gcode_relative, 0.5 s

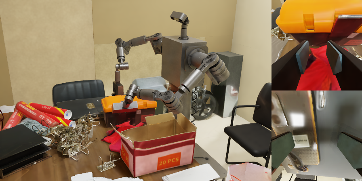R 346 -371 63, 0 5 -100, 0 -100 -5, 81. L 435 19 154, -10 -78 -62, -99 12 0, 33. Camera 942 1680 934, -32 -88 -34, -94 34 0

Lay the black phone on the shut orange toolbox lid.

T1 G91 G1 X8.6 Y8.0 Z0.1 A2.5 B0.0 C2.7 S82.0
T2 G91 G1 X0.0 Y0.0 Z0.0 A0.0 B0.0 C0.0 S32.9
